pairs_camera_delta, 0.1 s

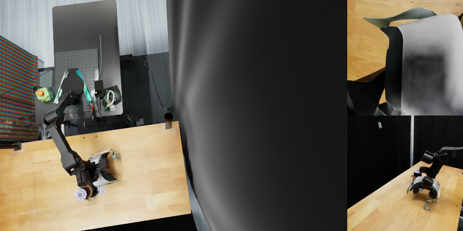R -435 325 1110, 25 40 88, -93 34 10, 75. Camera 1259, 0 -16 -99

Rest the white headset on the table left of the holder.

position x=+7 y=+36 z=+34 rotation rx=-0.3 ry=+0.9 rz=+2.5 grip=-41
